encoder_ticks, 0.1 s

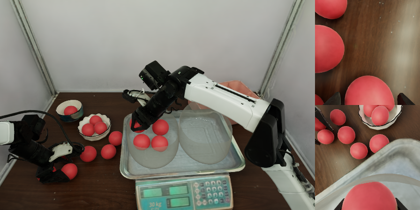R joints 51 137 140 -62 -17 -2, 327 74 168, 9 56 -82, 85 -47 -23, 54. L joints 2 83 41 -43 29 80, 234 323 37, 9 -49 -87, -98 -18 0, 71. Camera -162 14 657, 77 -1 -64, -1 -100 0
2624,3603,3637,1338,1855,2028,54,2068,2995,2518,1560,2382,2958,71

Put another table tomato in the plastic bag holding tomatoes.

2629,3607,3620,1344,1862,2029,51,2060,3012,2512,1578,2375,2943,66
